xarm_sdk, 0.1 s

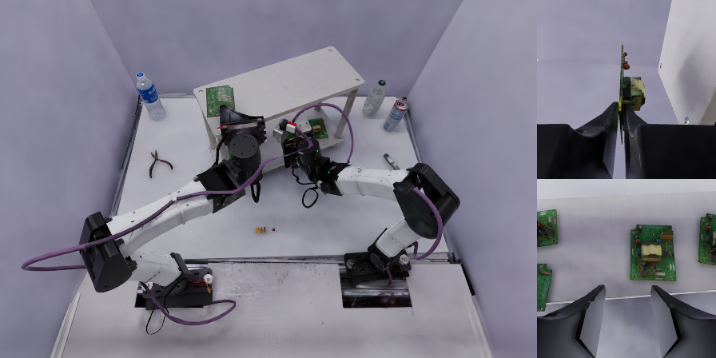R 366 -80 141, 90 24 -36, 27 -96 3, 45. L 307 111 405, 100 4 3, 3 -7 -100, 4. Camera -204 70 941, 50 -7 -86, -10 -99 1
right.set_servo_cartesian([366.0, -79.6, 140.6, 175.5, -68.6, 19.6])
right.set_gripper_position(439)
left.set_servo_cartesian([307.1, 110.9, 405.2, -88.5, -4.1, -87.9])
left.set_gripper_position(35)

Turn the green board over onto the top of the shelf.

right.set_servo_cartesian([412.8, -87.7, 127.1, 178.7, -68.4, 16.6])
right.set_gripper_position(442)
left.set_servo_cartesian([327.2, 114.6, 375.4, -90.3, 0.9, -87.9])
left.set_gripper_position(0)
